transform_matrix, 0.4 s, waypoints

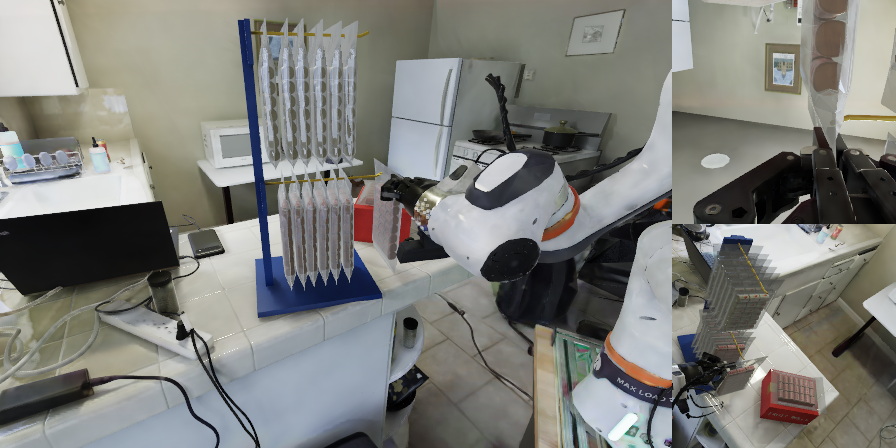R 490 15 261, 70 -71 0, 71 70 -1, 5. Camera 264 652 466, 46 -78 -42, -86 -51 0
matrix: -0.008 0.711 0.704 0.490 -0.004 0.704 -0.711 0.015 -1.000 -0.008 -0.003 0.261; gripper: 0.005

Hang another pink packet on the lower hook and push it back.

matrix: -0.006 0.714 0.701 0.496 0.005 0.701 -0.714 0.016 -1.000 -0.001 -0.008 0.261; gripper: 0.000
